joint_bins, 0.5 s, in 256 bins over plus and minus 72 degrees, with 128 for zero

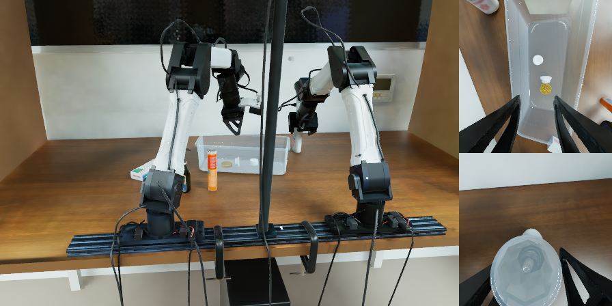R joints 5 121 87 -17 7 9, 553 -227 77, 63 -7 -78, -10 -99 0, 61. L joints -26 123 116 -68 8 78, 423 25 146, 15 -24 -96, -96 19 -20, 46. Camera -704 150 511, 92 -8 -37, -8 -100 0

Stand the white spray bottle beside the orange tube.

128 128 129 127 128 128 152 128 128 128 128 128 128 113
